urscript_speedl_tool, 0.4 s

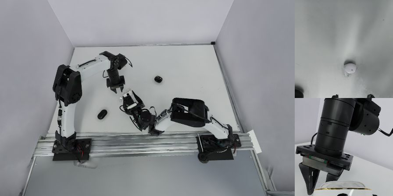R -111 720 420, -45 -12 89, 88 -23 41, 54. L -189 801 504, 5 99 -16, 98 -1 20, 30. Camera 876, -1 87 49, 100 2 0

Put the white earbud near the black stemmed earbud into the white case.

speedl(in_tool([0.000, 0.000, 0.000, 0.00, 0.00, 0.00]), a=5) # right
rq_move(137) # right
speedl(in_tool([-0.001, 0.001, 0.017, 0.00, -0.01, -0.02]), a=5) # left
rq_move(172) # left
